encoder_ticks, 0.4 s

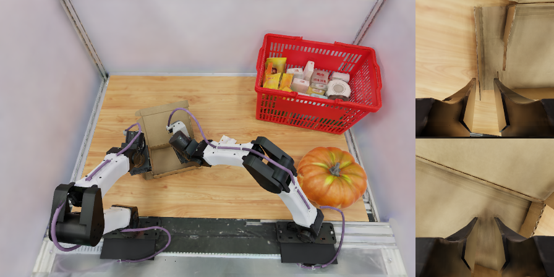R joints 61 128 88 -8 18 19, 302 143 20, 57 39 -72, 57 -82 0, 26. L joints -5 70 31 -29 -7 -19, 221 293 33, 38 9 -92, 25 -97 1, 28. Camera -164 17 952, 50 3 -87, 3 -100 -2
2737,3508,3045,1955,2248,2269,26,1986,2849,2405,1723,1964,1837,28

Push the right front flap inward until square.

2737,3521,3045,1941,2243,2274,27,1981,2844,2385,1727,1951,1825,28
